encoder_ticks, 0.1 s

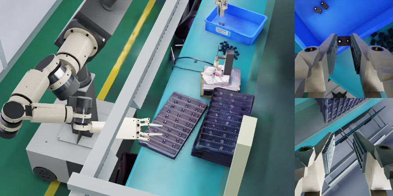R joints 70 1 122 120 133 2 -15, 592 -468 289, 81 49 -32, -22 77 60, 24. L joints -63 45 38 -74 -112 77 -65, 643 566 139, 7 2 -100, 70 -72 4, 17. Base. Head 0 60. Camera 924 -1649 1761, -21 66 -72, 95 30 0
2840,2064,3431,3414,3564,2076,1881,24,1329,2565,2479,1209,775,2924,1307,17,0,0,2048,2048,2731

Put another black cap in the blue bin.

2840,2064,3431,3414,3564,2076,1881,24,1425,2547,2508,1255,802,2811,1363,0,0,0,2047,2048,2731
